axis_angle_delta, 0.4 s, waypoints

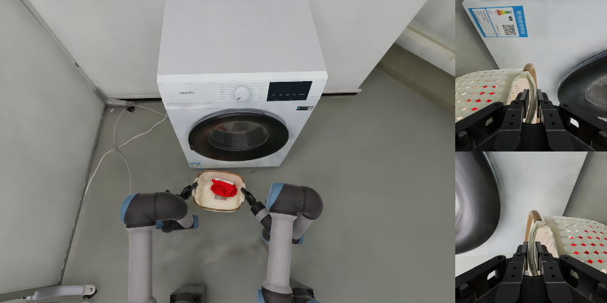R 552 -45 178, 82 55 -17, -14 -10 -98, 10. L 594 235 177, 72 -67 -18, 13 -12 98, 11. Camera 224 58 1468, 41 -1 -91, -4 -100 0

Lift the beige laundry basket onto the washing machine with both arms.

right position: -0.9 -0.8 6.0; rotation: 0.01 -0.05 1.00 0.6; gripper: 0.0
left position: -1.3 -0.7 6.0; rotation: -0.05 -0.21 0.98 0.9; gripper: 0.0
